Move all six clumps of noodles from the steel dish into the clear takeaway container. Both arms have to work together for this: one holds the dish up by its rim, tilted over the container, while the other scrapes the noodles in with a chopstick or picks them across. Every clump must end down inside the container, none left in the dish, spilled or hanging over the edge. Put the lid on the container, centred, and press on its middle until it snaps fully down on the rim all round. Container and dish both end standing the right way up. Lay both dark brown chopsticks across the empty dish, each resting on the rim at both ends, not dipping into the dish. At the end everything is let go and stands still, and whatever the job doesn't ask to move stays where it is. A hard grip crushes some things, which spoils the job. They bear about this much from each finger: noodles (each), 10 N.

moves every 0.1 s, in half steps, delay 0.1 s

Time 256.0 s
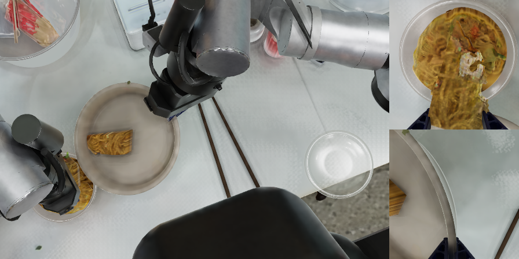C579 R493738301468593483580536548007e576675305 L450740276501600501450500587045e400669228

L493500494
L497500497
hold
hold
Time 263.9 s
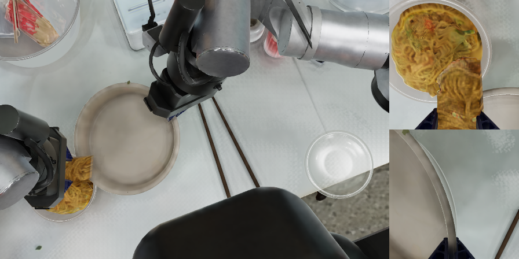C579 R492738301468593483580536548007e575675305 L450740278507600504502496600034e400669226

L487502488498500506500
L491502489499502504500
L491504489497500503500
L492502492497500503500
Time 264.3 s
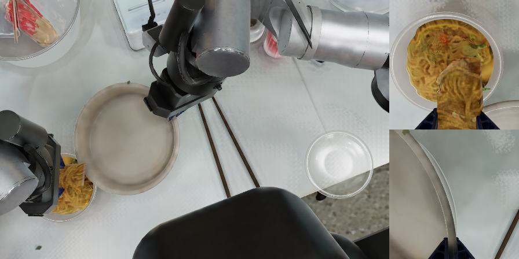C579 R492738301468593483580536548007e575675305 L447740275504600502502498600034e399669225

L491502494499500504500
L491502494499500504500
L492502492499500504500e498484501
L495500495e497484503
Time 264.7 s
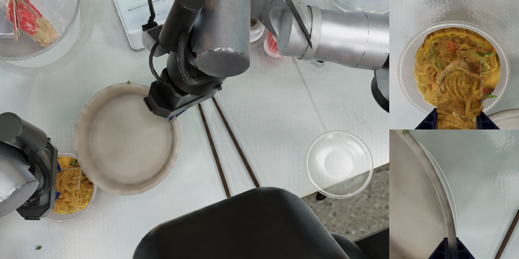C579 R492738301468593483580536548007e575675305 L445741274501600500502500600034e399668225

hold
hold
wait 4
L502522499
L504544499
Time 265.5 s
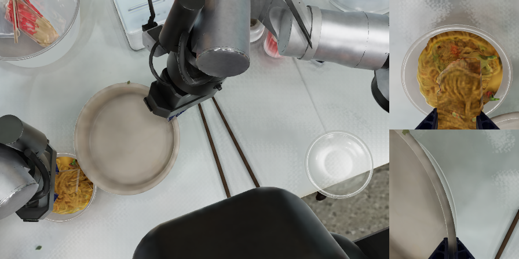C579 R492738301468593483580536548007e575675305 L444741273500600501502499600034e399667225

L504556495
L503558497
L501546496
L501534498
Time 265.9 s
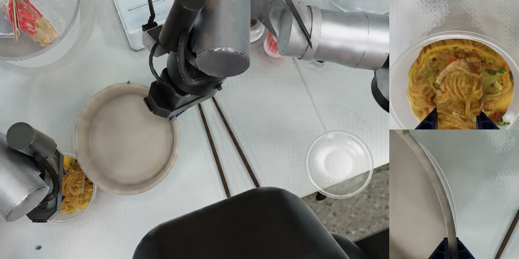C579 R492738301468593483580536548007e575675305 L445751273500600501502499600034e400672224

L500518500499500502506
L501506498498500501506
hold
hold
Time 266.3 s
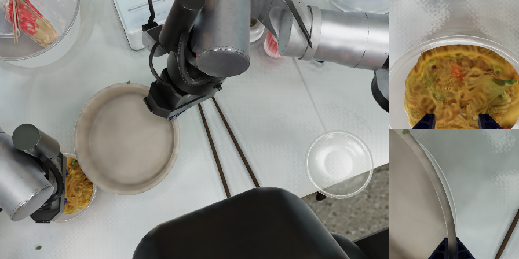C579 R492738301468593483580536548007e575675305 L445755273500600500501500600038e400673225

hold
hold
L500484500
L500468500
L499446504
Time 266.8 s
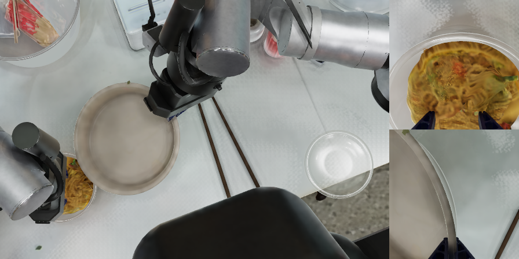C579 R492738301468593483580536548007e575675305 L445753272500600499502501600039e400672225

L499434504
L496442505
L497456503
L498476501
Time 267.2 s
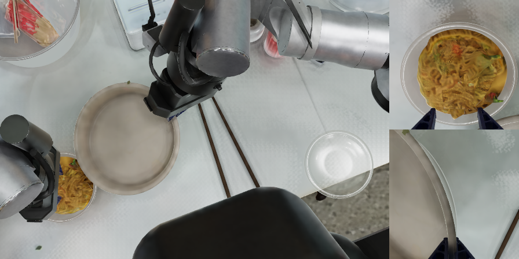C579 R492738301468593483580536548007e575675305 L445741273500600499502501600039e399667226

L499492502
hold
hold
R504508499498510506494 L493496502500508500495
R509518498497518510494 L491492504500516500495
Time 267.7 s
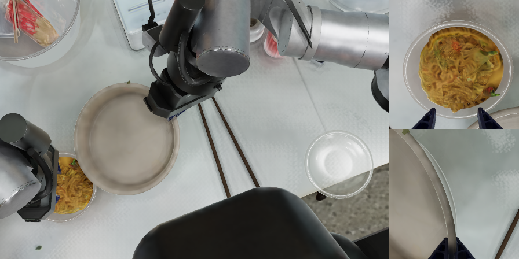C579 R492738301467593483580537546007e577676304 L445739273500600499504501600038e399666226

R518528496497526512494 L486486506502522501495
R518532495498532514494 L484484506502526501495
R521534493498534516494 L481484507500528500495
R519534491496532515494 L481484507500530500495
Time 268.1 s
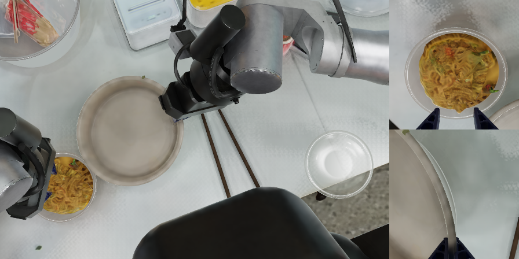C579 R495744302456589490585545529007e588680299 L443737274500600500522500598031e398664225

R521534491496532515494 L485486508500522500495
R519534493498534516494 L488490507500516500495
R519536493496530515494 L493494504500508500495e498482499
R517536490496526514494 L496498501500502500495e498482499
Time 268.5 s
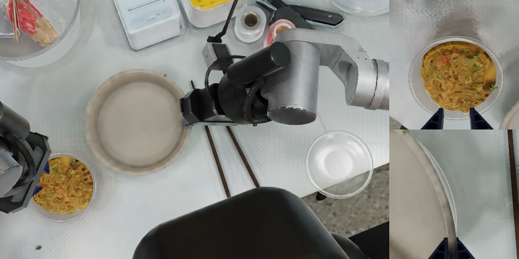C579 R499751301444583501583555507007e601684290 L440734275500600500537500593024e398662225

R514536495498520508494e525532453 L498500499502500501495
R506532493498512506494e512530462 L498500499500500500495
R502530501498508506494 L498500499500500500495
R504534501497506503494 L500502500500500500495
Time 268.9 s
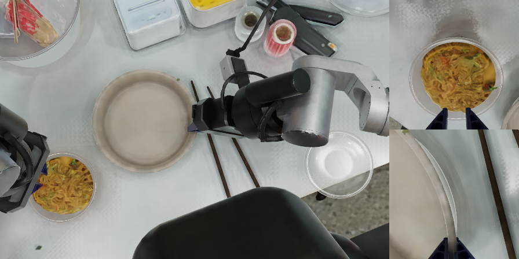C579 R501758300440580508580560496007e606690281 L440734275500600500537500593017e398660225

R504534501 L500500500500500500495
R502534499500502500494 L500500500500500500495
R502520501500502500514 L500500500500500500495
R501508496498502499509 L500500500500500500495
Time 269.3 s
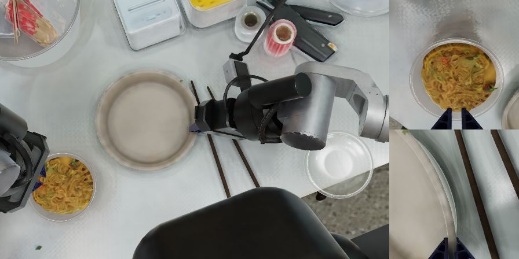C579 R502764301439579509579561494008e606692279 L440734275500600500537500593009e398660225

R501504498500500500506 L500500500500500500495
R501504498
R501504498
R503504497
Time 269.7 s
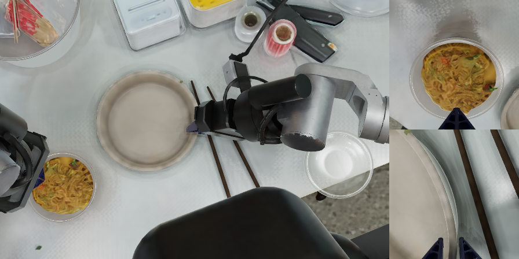C579 R502764301439579509579562494016e606692279 L440734275500600500537500593000e398660225

hold
R516482496
R528464495
R540456496501498498500
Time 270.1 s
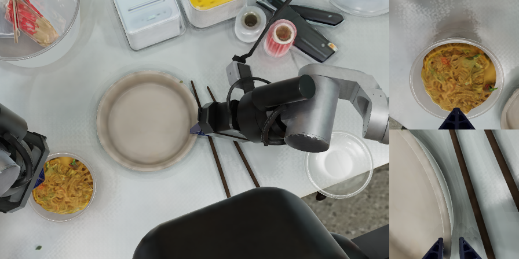C579 R504762300439579509579561494016e608690279 L440734275500600500537500593000e398660225

R550458493500496494500 Le499488502
R561472490502492486505 Le499488502
R566484487503488482505e526458497
R561490488503486482500e521464498
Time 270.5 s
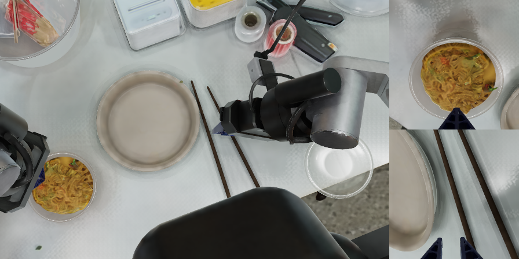C579 R515756298445583506583555497019e615680279 L440734275500600500538500593000e398659225

R563490488503488482500
R568492487501486480500
R566492487501486480500
R563492488503488480509
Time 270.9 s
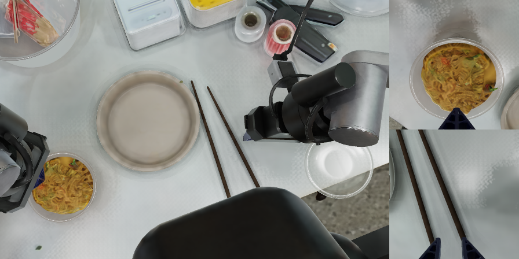C579 R530755295457590502590542506020e619671279 L440734275500600500537500593000e398659225

R566492487503486480509
R563492488503486480505
R566492487501486480505
R568492485501486480505
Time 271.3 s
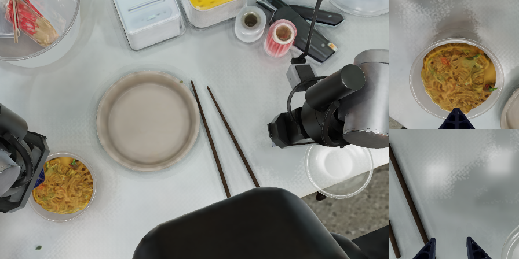C579 R544754293471596500595528516030e622663278 L440734275500600500537500593000e398659225

R565494489503486480500
R564494484501486480505e509476490
R560494485501488482500
R548494490502490486500
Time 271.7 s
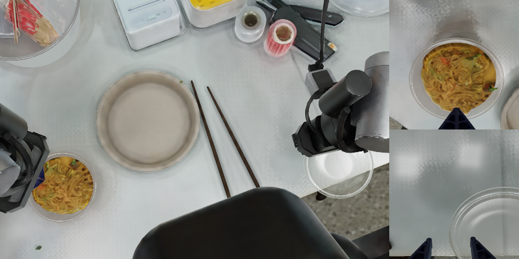C579 R557752290486599499596514525036e623656277 L440734275500600500537500593000e398659225

R539496492501492488500
R524498494500494492500
R520498495500496494500
R522498496502496494500
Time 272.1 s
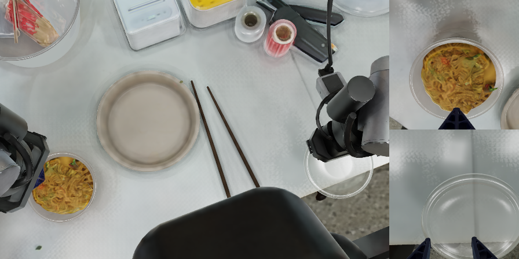C579 R564752289493600499595507530038e624653276 L440734275500600500537500593000e398659225

R520498495502496494500
R514498494499496496500
R514498495499496496500
R514498495
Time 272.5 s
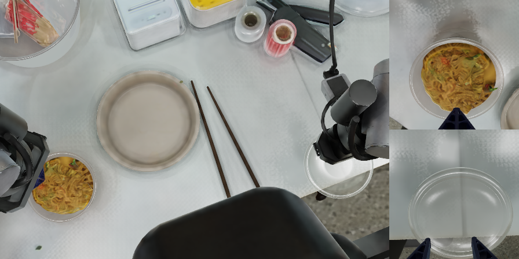C579 R568751288497600500595503532038e624651276 L440734275500600500537500593000e398659225

R514498495501498496500
R513500497501496496500
R507500496
R505500497
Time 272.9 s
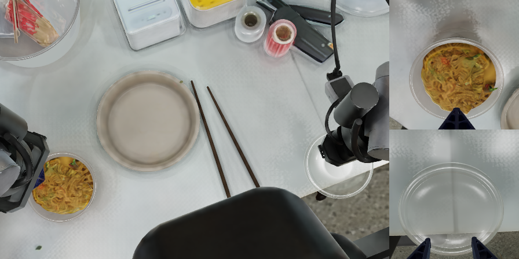C579 R570751287499600500594501534038e624649276 L440734275500600500537500593000e398659225

hold
hold
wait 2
R498500499502504509500
R499502498504510518500
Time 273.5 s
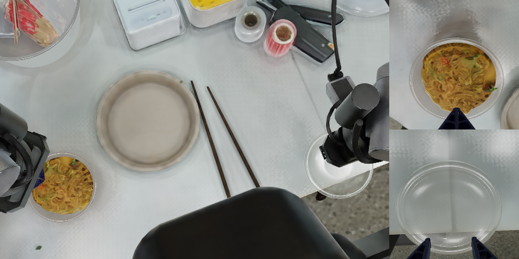C579 R571751287498600501594502534038e624647275 L440734275500600500537500593000e398659225

R503502497504514524500
R502502494504516530500
R506504493504518530500
R510506492504518530500
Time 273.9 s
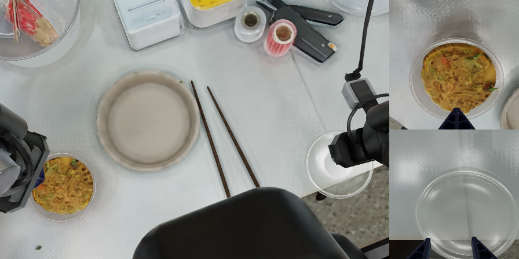C579 R569751287477597506595521525038e623631272 L440734275500600500537500593000e398659225

R510506494504518530500
R512506495502520530500
R510506494504520530500
R510508492504518530500
